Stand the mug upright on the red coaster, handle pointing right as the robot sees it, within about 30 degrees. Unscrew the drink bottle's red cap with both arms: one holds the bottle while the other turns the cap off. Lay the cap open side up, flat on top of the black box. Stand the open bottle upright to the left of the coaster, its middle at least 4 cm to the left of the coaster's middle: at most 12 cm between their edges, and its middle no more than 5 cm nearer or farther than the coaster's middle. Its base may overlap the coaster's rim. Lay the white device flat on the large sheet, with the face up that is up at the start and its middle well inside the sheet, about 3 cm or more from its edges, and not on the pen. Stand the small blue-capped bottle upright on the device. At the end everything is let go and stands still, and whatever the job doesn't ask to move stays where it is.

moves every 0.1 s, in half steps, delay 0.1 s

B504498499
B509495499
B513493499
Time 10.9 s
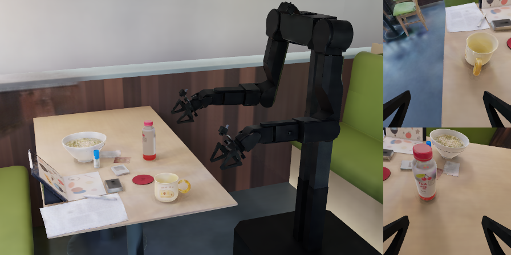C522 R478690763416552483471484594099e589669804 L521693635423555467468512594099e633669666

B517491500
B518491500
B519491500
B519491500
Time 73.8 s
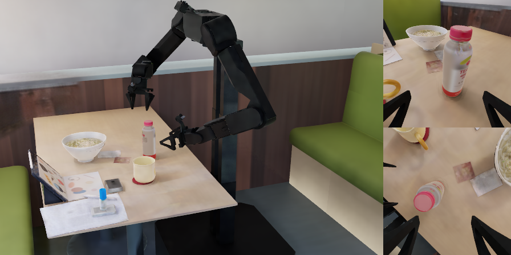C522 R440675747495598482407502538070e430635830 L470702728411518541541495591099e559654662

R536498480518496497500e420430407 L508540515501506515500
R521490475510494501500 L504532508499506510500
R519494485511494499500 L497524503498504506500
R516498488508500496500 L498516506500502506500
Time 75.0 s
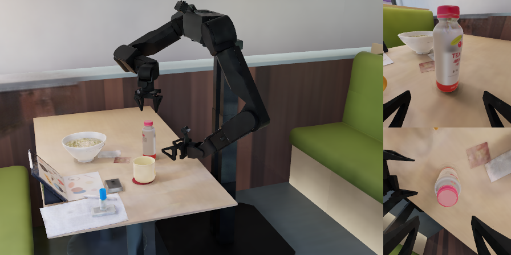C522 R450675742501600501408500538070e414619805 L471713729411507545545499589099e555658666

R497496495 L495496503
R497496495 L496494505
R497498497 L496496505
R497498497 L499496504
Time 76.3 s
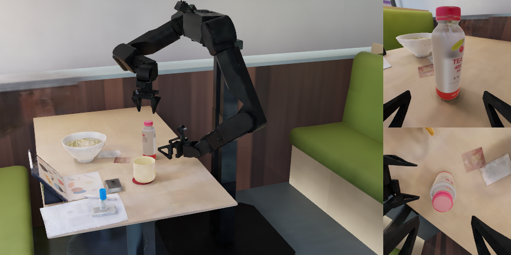C522 R447677740497600499408498538070e413618804 L463712733411505545545500589099e551661669

R517546507504500495500e496494480 L457512524
R510534509506498500500 L464514520
R496520499 L471516518
R500522500 L467512519
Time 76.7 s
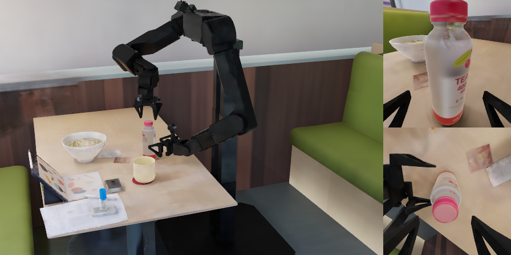C522 R449684740499600500408499538070e413618801 L454713738411506545545500589099e544665673

R505518504e497492489 L479508512
R509518505e495488488 L487510508
R504514506 L489514507
R500512500 L484510510
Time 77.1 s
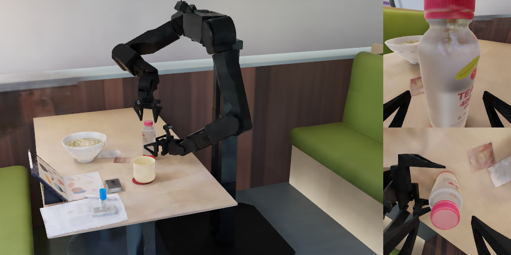C522 R449687740499600500407499538070e413617800 L450713740411506545545500589099e540666675

R501514503 L484506512
R505514504 L491508508
R509514505 L494512506
R511516506e500498494 L491512508
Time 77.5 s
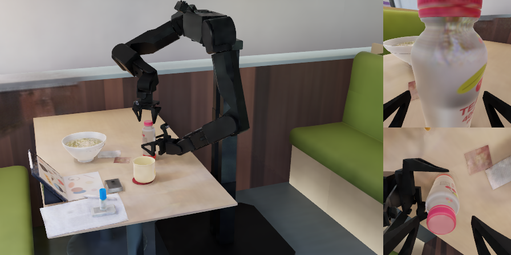C522 R448688740498600500408498539070e413617799 L447713741411505545545500589099e538667677

R511516506e500498494 L487508508
R508512507 L492506506
R499504502 L499508502
L504510499
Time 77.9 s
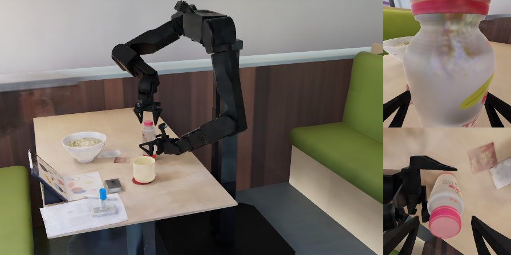C522 R449690740499600500408499538070e413617799 L445713742411505545545500589099e536667678

L504510499
L504508501
L504508501
L504506501
R500502500501500498460 L501504503501502498460
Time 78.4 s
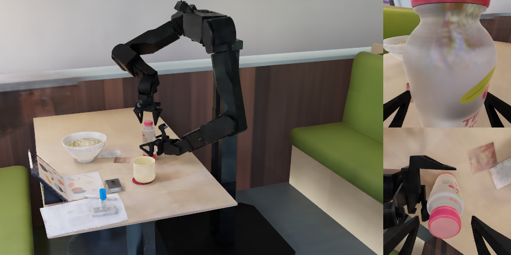C522 R450690741499600500407499538070e413617799 L445714742411506545545500589099e536667678

R500502500501500498460 L501502503501502498460
R499500502500500500460 L501502498500500500460
R501500503500500500461 L499500497500500500460
R503500499498500499461 L499500497500500500460
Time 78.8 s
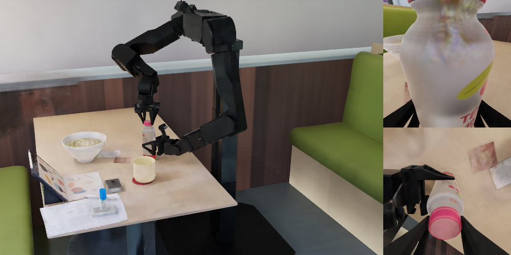C522 R449690741499600501407499538040e413617799 L446714743411506546546500589060e536667678

R501500498498500499461 L499500497500500500460
L499500497500500500460
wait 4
R502500501500456500490
R502498501500412500490
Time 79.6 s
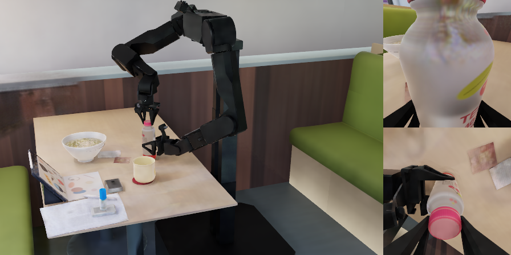C522 R450690740501600499404501528040e412614798 L446714742411506546546500589059e536667678

R496498505503396503490
R497498503503398503490e486452485
R494496498503398505490e492468487
R491498495499406502490
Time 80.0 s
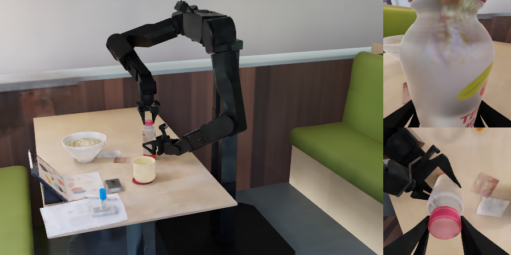C522 R450690741501600501412501452040e409602795 L446714744412506547547499588059e536667678

R493496496499402502490
R493496496501398504490e497472457
R493498496501398504490e501492469
R494502494499406502490
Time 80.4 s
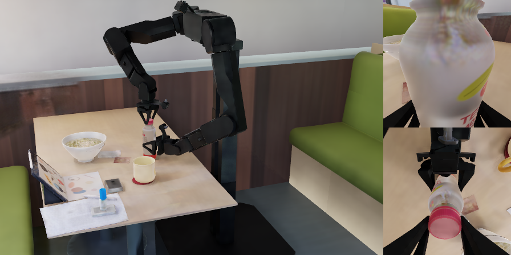C522 R450688741501600499470500405040e408596787 L446714743412506546547500589059e536667678

R495502496501404503490
R499498497503400503490e506504468
R498500499501444504490e504520493
R505502497498492499490 L504502501
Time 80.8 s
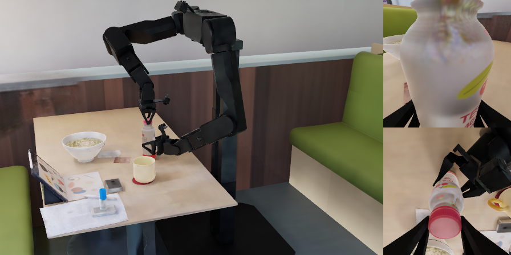C522 R448688740498600500532501405040e409594782 L444714742411506545545500589059e536667678

R504494506 L508504507
R503486503 L506502506
R502474501 L503502503
R504466499e496496520
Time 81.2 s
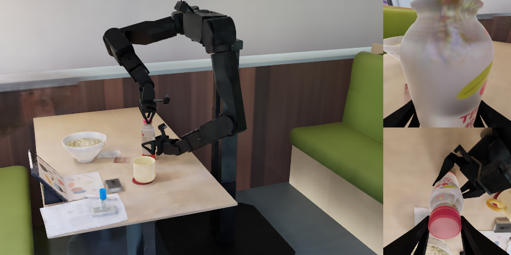C522 R449687741499600502530502404040e409595783 L445714743412506546546500589059e535667678

R503460497e496492520
R501466496
R499480502
R494488498
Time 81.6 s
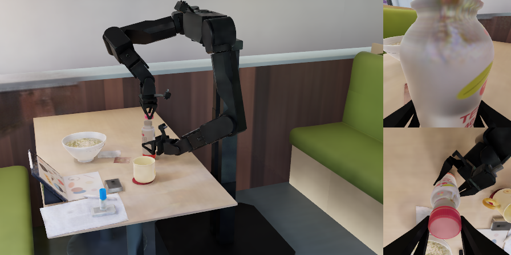C522 R451681741501600501530501405040e408594785 L445714743412506546546500589059e536667678

R492492499
R494494500
R494494500
R494494500
R496496501
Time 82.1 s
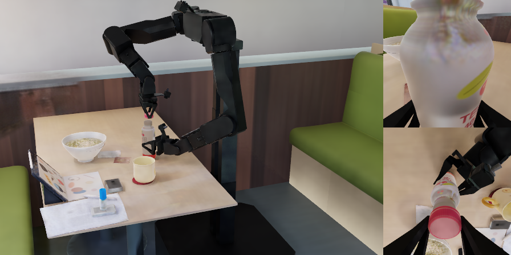C522 R450681741500600501530501405040e408593785 L445714743412506546546500589059e536667678

hold
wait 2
R490476524485500495490 L504480495
R483454547470498488490 L505458491
R475446559468502488490 L519450468
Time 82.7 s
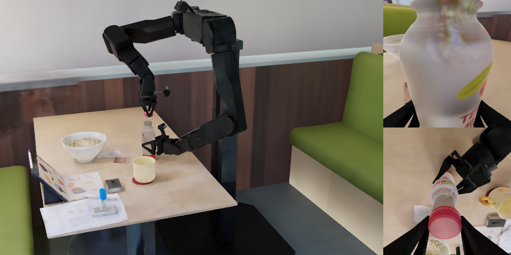C522 R448677744504599491531490405040e407591795 L446712743412508546546499589059e537666676

R483454545471500491490 L529460442
R495462522475494492490 L533478431
R494472506477496493490 L536482434
R482480490477500495490 L536482438
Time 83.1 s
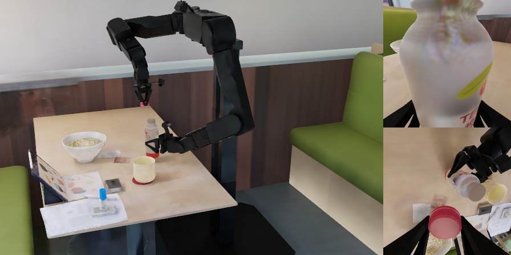C522 R444669750511596473530471409040e408587819 L452708732412507546546500589059e543662667

R481488486477500493490 L538484434
R485494489486500498490 L523488453
R489500494489502496490 L523488453501498503490
R493502487482498492490 L526482450503496503490
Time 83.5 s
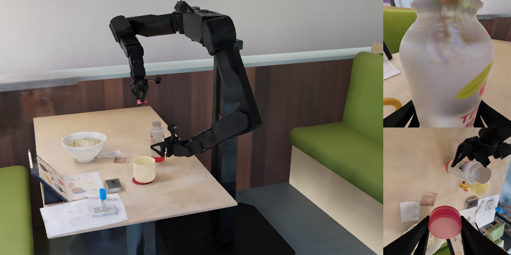C522 R443666747516590460529457414040e410585827 L457707722411506546546500589059e549657660

R488506492479500493490 L538488434500494500490
R489512503489504494490 L527494448
R500520506490502493490 L521490452499494502490
R505518504482500490490 L521484446503490503490
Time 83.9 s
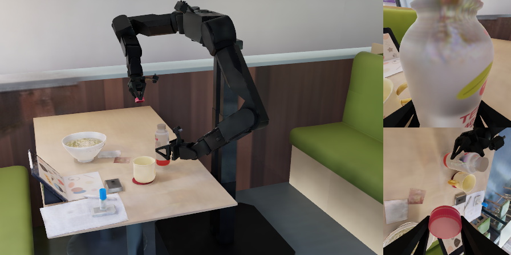C522 R441663743519583447529444423040e412586833 L463707712410506542542500591059e554652655

R503524511483502488490 L532488432502490501490
R500526515492504491490 L525494449498494499490e530476484
R501524511492502491490 L518492449499492502490e526480489
R505518504484500491490 L519488441501490503490
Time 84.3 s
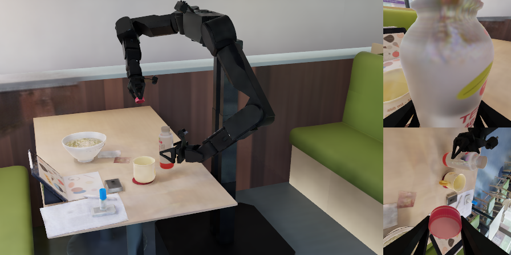C522 R441662743524574437526433431040e415589839 L468706701407506536536500593059e559647652

R501524511482502490490e525540539 L527494433500488500490
R501528515492502491490e519534527 L521498446496494499490
R498522508490504493490 L511500445498492499490
R498512499482500492490 L508498435502490501490
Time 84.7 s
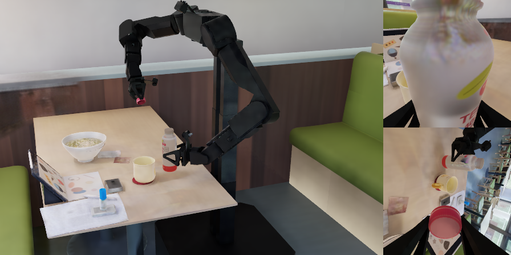C522 R442663744528564429523424440040e418594844 L471705691405505530530499595059e562644649

R499520508480502490490 L512504416498488499490
R496528513492504493490 L514506437495492496490
R497526510492502493490 L497506444497492497490
R499516502483500493490 L481502441500490500490
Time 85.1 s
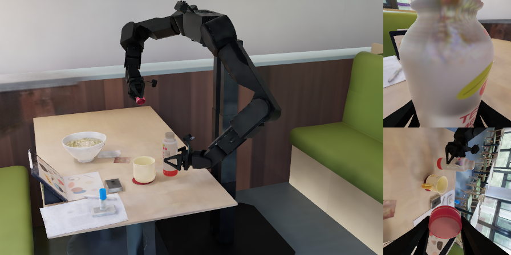C522 R442662743531553421519415451040e420597848 L472705680403506524524498597059e562641647

R499524508482502490490 L470504421497488501490
R498528512492502493490 L472498437496492501490
R497526510492502493490 L460496441495492503490
R500516506482500492490 L452498445499490502490
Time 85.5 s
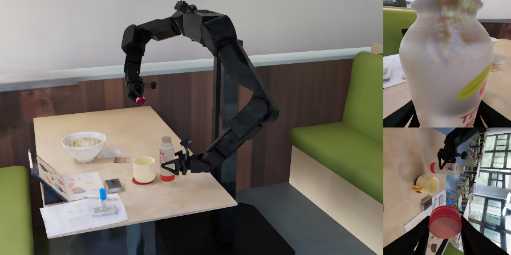C522 R442662743534540415514408463040e422601849 L469706670402507519518498598059e560641645

R501526509482500490490 L440500437497488501490
R498530512483502488490 L439498441497492503490
R498526508480502490490 L446500451e466514500
R501526504484502491490 L454504460
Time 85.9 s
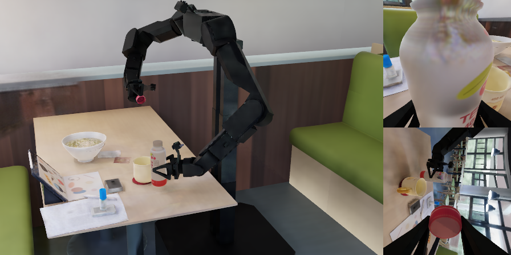C522 R441661744537522410509403480040e424606850 L459707659401507514515500599059e555642644

R503528505494502494490 L469502478
R504520499490500493490 L476510488
R508514496484498491490 L480516491
R508524496487498489490 L478518491
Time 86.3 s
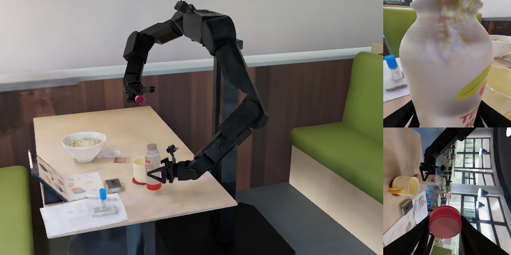C522 R441662745537512408506401490040e426610850 L455709654401507512512500599059e551644644

R509524499490500491490 L480516496
R504522499494500494490 L485514501
R508518501490498493490 L488514505
R507518498484500491490e516544488 L490512505
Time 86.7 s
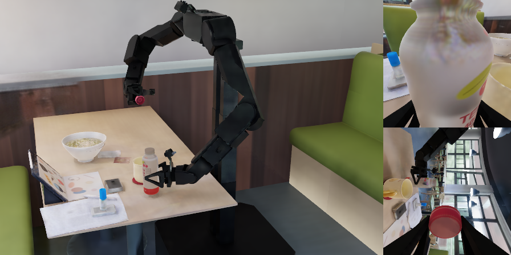C522 R440661745538502408502400499040e427615848 L454711652401507512512500599059e548645645

R509522497485500489490e517550486 L489514507
R509524497487500489490 L489514507
R507520498494500494490 L489506507
R506520495 L489502507
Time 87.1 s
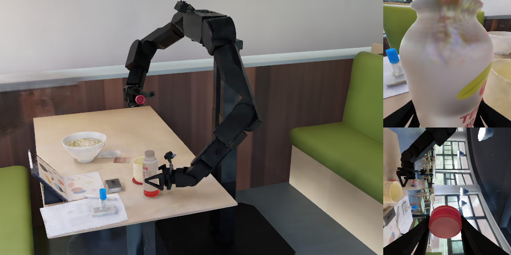C522 R441662745538490408498400509040e429620847 L454714652401507512512500599059e547646645

R509518499 L491498508
R511516499 L491498508
R511516499 L491498508
R511516499 L491498508
R509512499 L491498508
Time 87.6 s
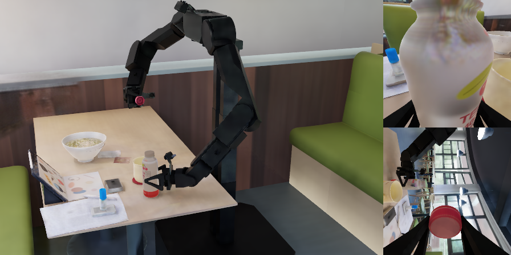C522 R441663745538491408497400509040e429621846 L453714652401507512512500599059e546647645

R505506497 L494498505
R503504499
hold
hold
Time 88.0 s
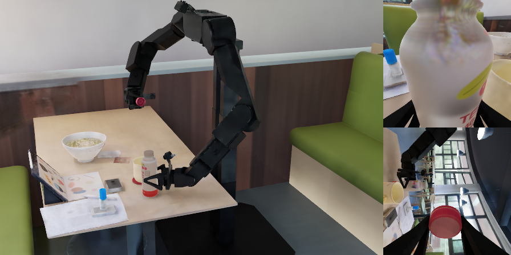C522 R442664744538490408497400509040e429622846 L453714653401506512512500599059e546647646

hold
L500500500500500500530
L500500500502500501530
L500500500502500501527
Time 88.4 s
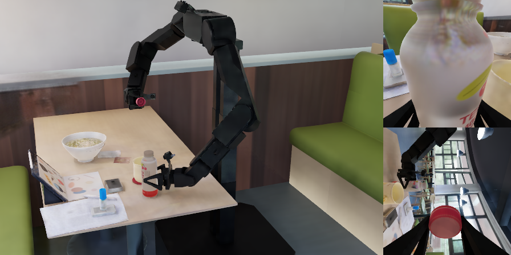C522 R442664744538490408497400509040e429622846 L453714653401506513513500599080e546647646

L501502498501500498508
L503504499
hold
hold
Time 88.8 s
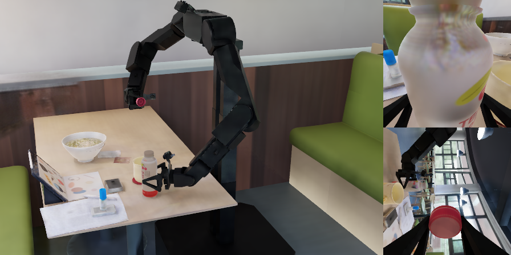C522 R442664744538490408496400509040e429622846 L452713653401506513513500599087e547647645

L531494495
L559486492
L556486495
L562482484
L558468483
